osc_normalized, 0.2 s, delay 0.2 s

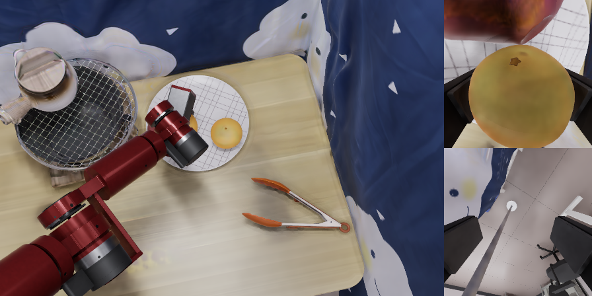R 289 -433 206, -1 0 -100, 61 -79 0, 78. L 551 102 48, 28 -11 -95, 90 -32 31, 67. Camera 48 39 1259, 35 -2 -94, -6 -100 0

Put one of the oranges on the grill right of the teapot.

[0.000, 0.000, 0.000, 0.000, 0.000, 0.000, -0.99, 0.104, 0.058, 0.377, 0.112, -0.070, -0.014, -0.61]
